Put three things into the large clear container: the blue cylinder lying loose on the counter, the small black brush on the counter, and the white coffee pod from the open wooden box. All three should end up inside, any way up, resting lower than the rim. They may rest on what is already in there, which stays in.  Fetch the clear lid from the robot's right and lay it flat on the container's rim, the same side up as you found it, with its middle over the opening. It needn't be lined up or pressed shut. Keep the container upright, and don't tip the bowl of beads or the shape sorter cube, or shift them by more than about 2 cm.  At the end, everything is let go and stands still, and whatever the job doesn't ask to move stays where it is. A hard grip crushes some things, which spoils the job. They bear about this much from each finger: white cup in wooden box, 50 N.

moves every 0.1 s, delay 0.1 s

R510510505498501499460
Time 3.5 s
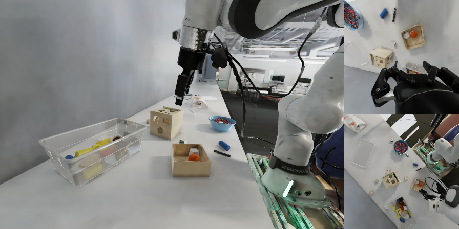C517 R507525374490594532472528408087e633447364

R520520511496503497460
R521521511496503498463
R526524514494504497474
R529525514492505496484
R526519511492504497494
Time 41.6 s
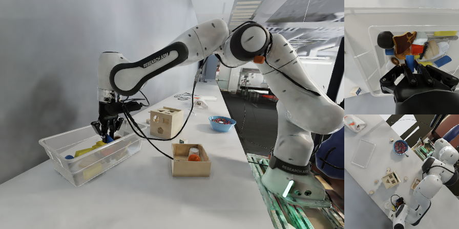C517 R433576389490600500448495415028e555477387

R500500500500500500529
R500500500500500500529
R500500500500500500521
R500500500500500500512
hold
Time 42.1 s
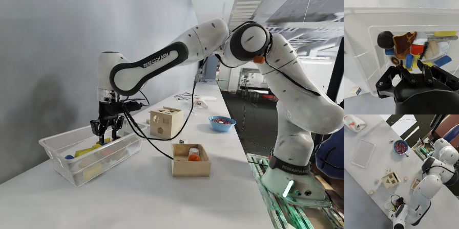C517 R433576389490600500448495415056e555477387

hold
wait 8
R500486500
R500472500
R508453499
R516439498
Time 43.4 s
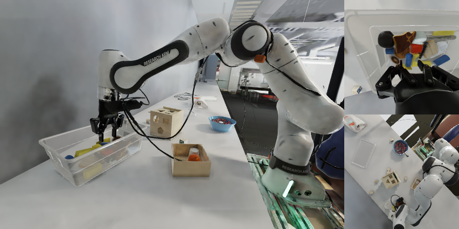C517 R433572389489599501448495415057e557476387

R529447497500503498500
R541460495499507496500
R549476494498510495500
R554489493498513494500
R556496493498516493500
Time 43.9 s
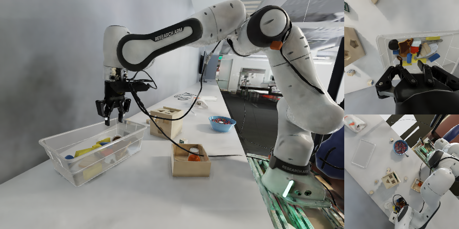C517 R443556389492600503443497418057e566466385

R557498494498517493500
R557499494498518493500
R557499495498518494500
R556499495499519494500
R556500496499519494500
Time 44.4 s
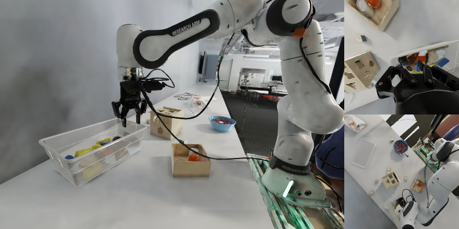C517 R461556387500600503427502432057e577457383

R556501495499519494500
R555501495500519495500
R554502495500519495500
R553502494500519495500
R552501493500518495500
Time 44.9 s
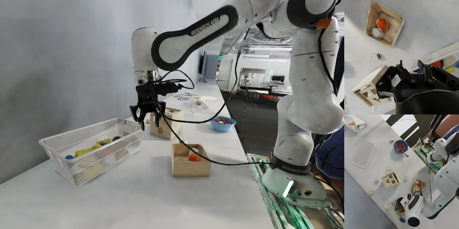C517 R481558386509600504414510451057e588452380

R552501493501518495500
R551502493501518495500
R551502493501519495500
R550503492501518495500
R548504492501518496500
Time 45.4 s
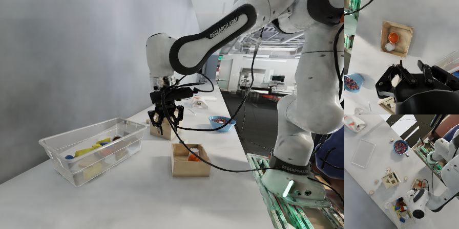C517 R500561385518598505406518472057e599448378

R544504491501517496500
R533501492501513497500
R526502492500509499500
R519503492499505500500
R515505491498503501500
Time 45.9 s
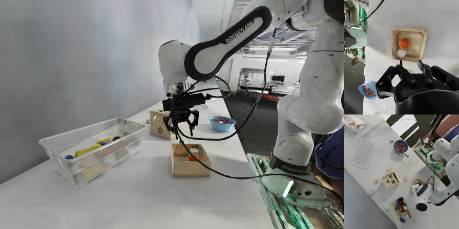C517 R515565385524597505404524489057e607446376

R510505491498502501500
R506504491498502502500
R503502491498502503500
R500501491498502503500
R500500491498501503500
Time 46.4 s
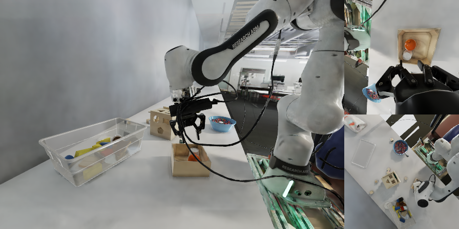C517 R522568384526596505404526491057e610446375

R499500491498501503500
R498500491498501503500
R496498491497501503500
R493496491497501503500
R491495492497500503500
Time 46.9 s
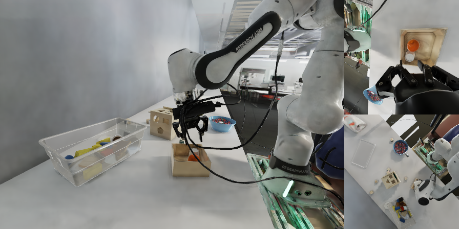C517 R525570384526596505404526492057e612446374

R490495492498500503500
R490495492498500503500
R492495494498500502500
R494496496
R496497498
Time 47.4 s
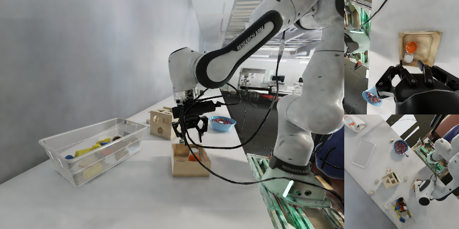C517 R523569382524597504403524492057e612446374

R496498500
R498499501
hold
hold
hold
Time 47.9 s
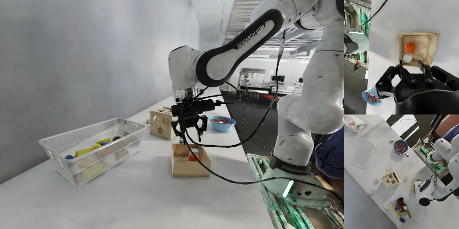C517 R522568382523597503403523493057e613446374

hold
hold
hold
hold
R501504500
R501507500
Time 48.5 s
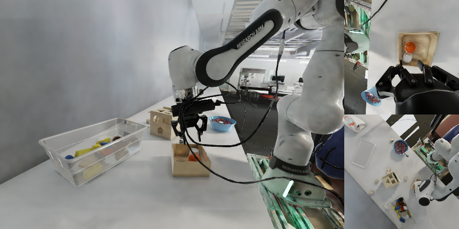C517 R523568382523597503403523492057e612446374

R501509501
R500509501
R500509501499501501500
R499510501
R499511501
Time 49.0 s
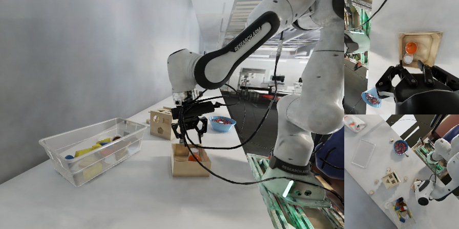C517 R523571382525597502404525492057e611446375

R500511501
R501512501500501502500
R501513501
R502514501
R502514501500502502500
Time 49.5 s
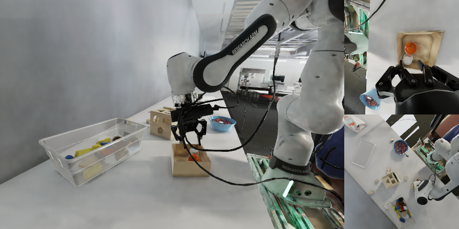C517 R523573382525597502404525492057e609446375

R502515501
R502514501
R502513501
R502513501
R502513502
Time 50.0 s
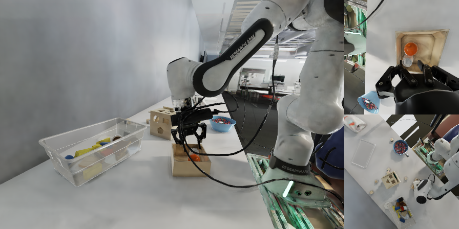C517 R523577382525597501404525492057e607446376

R502514502
R502514502
R503514502
R503514502
R503513503
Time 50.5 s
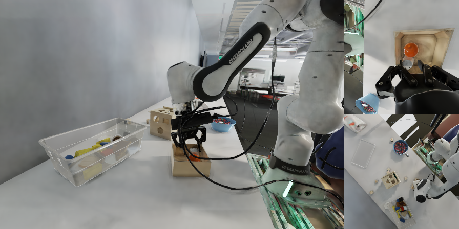C517 R524581382525597500404525492057e605447376

R502510503
R502507503
R501505503
R501504503501502502500
R501503503501502502500
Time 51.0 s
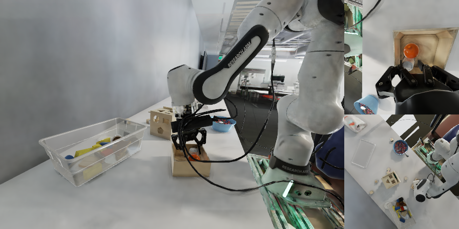C517 R524583382525597500404525492057e604447377

R501503503501502502500
R502503503
R502502502
hold
hold
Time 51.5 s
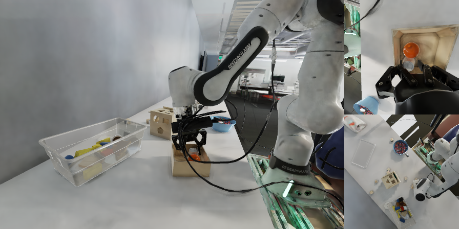C517 R524584382524597500403524494057e604447377

R500498500
R500498500
R500498500
R500498500
R500498500
R501498501
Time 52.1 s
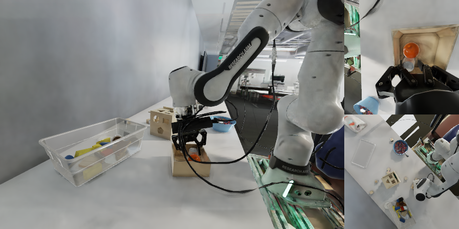C517 R524584382524597500403524494057e604447377

hold
hold
hold
hold
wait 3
R500500500501500500460
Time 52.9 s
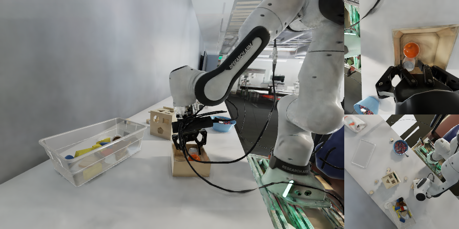C517 R524584382523597500403523494057e604447377

R500500500501500500460
R500500500500500500460
R500500499500500500460
R501501499500500499460
R501502499500500499460
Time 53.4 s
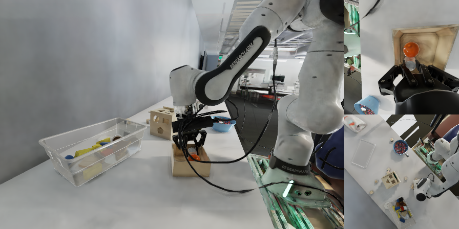C517 R524583383523597501403523494039e605447376

R501502499500500499460
R501502499500500499460
R501502499
R501502499
R501502499
R501502499
R501502499
R501502499
R501502499
R501502499
R500492499
R499482499
R497471499
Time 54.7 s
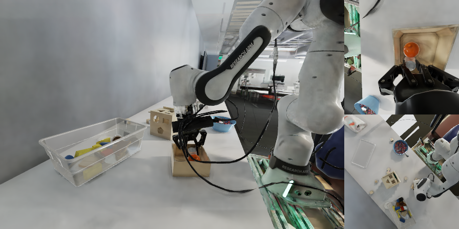C517 R525583382524597501403524494039e605447376

R492460500
R489453499
R489451499
R478446496497496503490
R466442493496492504490
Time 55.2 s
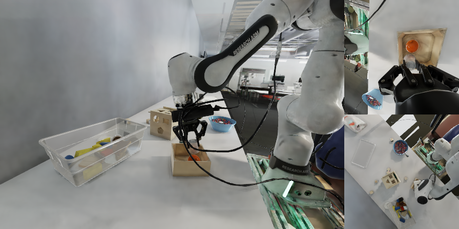C517 R524571383525597503403525495038e610446375

R456448490494486506490
R450457488493481507490
R449469487492478507490
R447477486492477506490
R445484486492477505490
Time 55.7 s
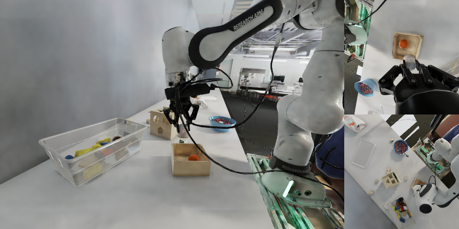C517 R511555382517598504404517477038e611446374

R442487486493477505490
R439490487493476506490
R437490488494476507490
R436491489495475507490
R436492489496475508490
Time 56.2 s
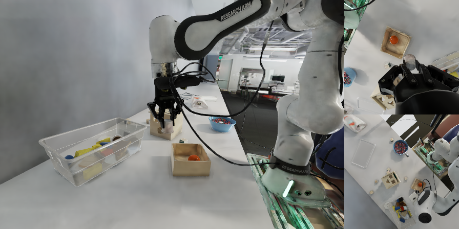C517 R495550378510599502413510451038e603447376

R435493490497475508490
R435494491497475508490
R434495491498475508490
R434495492498476508490
R434496492499476508490
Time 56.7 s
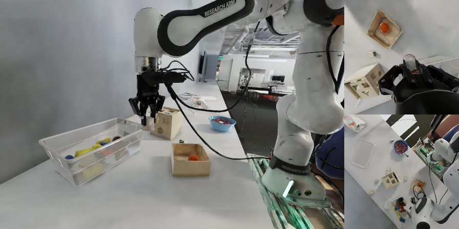C517 R477547374501600501430502429037e593450378

R434497492499475508490
R433498491500475509490
R433499491500475509490
R433501491501475509490
R433502491501475509490
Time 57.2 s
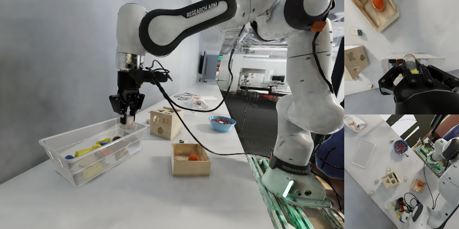C517 R459546371492600500453497412037e581455379

R433505491502476509490
R433506492502476509490
R433510492503476509490
R434513492503476509490
R435518492503476509490
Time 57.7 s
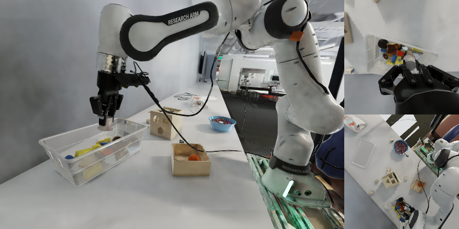C517 R441548368484599500479497402037e570463381

R437523491503477508490
R445532493503482507490
R452539494502486506490
R459541495501490505490
R467531496501493504490
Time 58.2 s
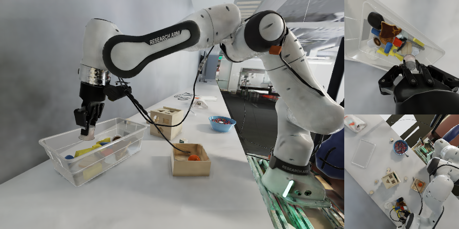C517 R426558366478597499500499400037e559473381

R474527498501495504490
R480522499501496503490
R484520500501496503490
R486518501501497503490
R486516501501497503490
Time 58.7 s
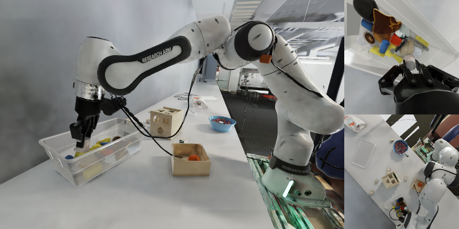C517 R422568365477597499503499400037e553479382

R487515501501497503490
R488513502501497503490
R488513502501497503490
R489512502501497503490
R489512503501497503490
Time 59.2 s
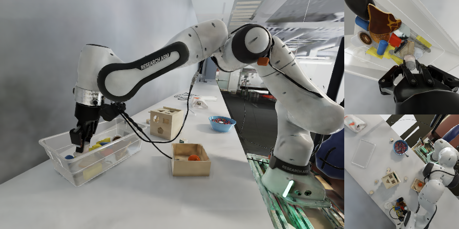C517 R422572364477597498503499400037e552481382

R489510503501498503490
R490507503502498503490
R490505503502498503490
R490503503502498503490
R490503503501498503490
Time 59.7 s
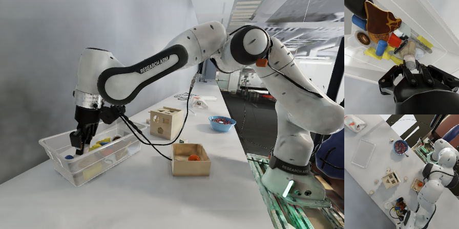C517 R421574364477597498504499400037e551482382

R490503503501498503490
R492503502501498502490
R494502501
R496501499
R497499499
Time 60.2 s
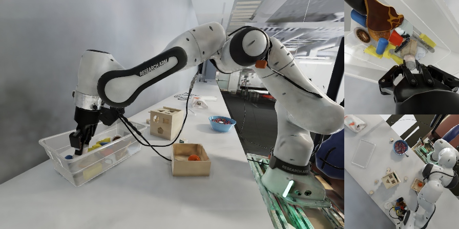C517 R419575365475597499505500400037e551483381

R498499499
hold
hold
hold
hold
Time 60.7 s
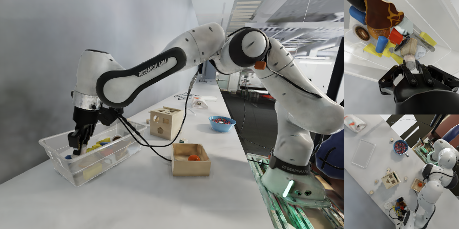C517 R418575365474597499505500400037e551483381

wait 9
R501500501500500500536
R501500501500500500536
R501499501500500500536
R501499501500500500529
R501499501500500500519
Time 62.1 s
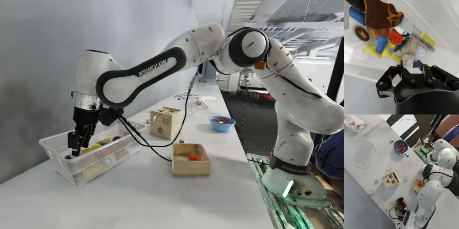C517 R419575365475597499505500400059e551483381

R501499501500500500510
hold
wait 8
R501478499
R501456500
R506445516
